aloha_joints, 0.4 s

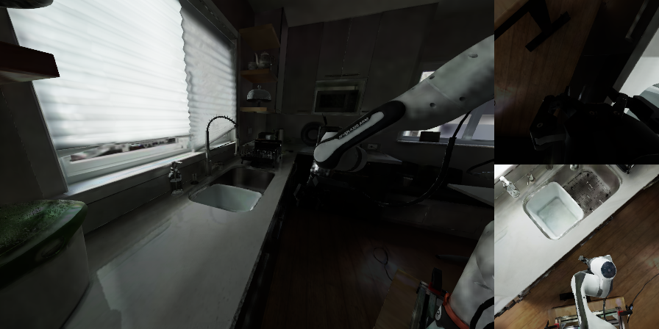R joints -7 -10 -2 -146 15 141 15, 462 -44 44, 11 16 -98, 58 79 19, 84. Camera 138 549 433, 76 -58 -29, -60 -80 3
[-0.114, -0.174, -0.043, -2.552, 0.267, 2.468, 0.257, 1.00]

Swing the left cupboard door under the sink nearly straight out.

[-0.119, 0.066, -0.082, -2.477, 0.619, 2.671, -0.001, 1.00]
